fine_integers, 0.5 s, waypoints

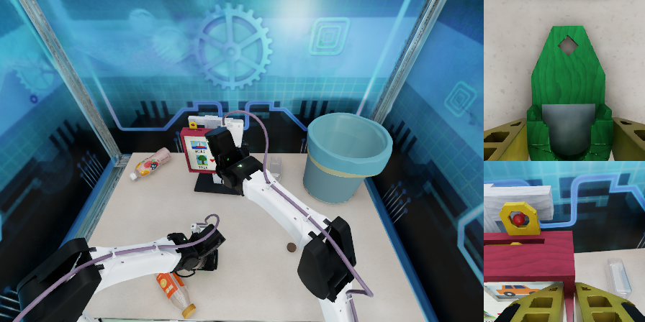R 515 -21 307, 93 -5 -37, -6 -100 -1, 7. L 253 86 21, 33 1 -94, 1 -100 0, 56. Camera -42 -63 807, 69 3 -72, 2 -100 -1
51502,-2118,30685,25722,-825,17503,670,25337,8627,2087,-30923,-85,-5262,5564

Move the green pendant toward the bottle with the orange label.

52302,-2099,30285,25653,-861,17472,0,25337,8627,2087,-30934,-20,-5268,7442
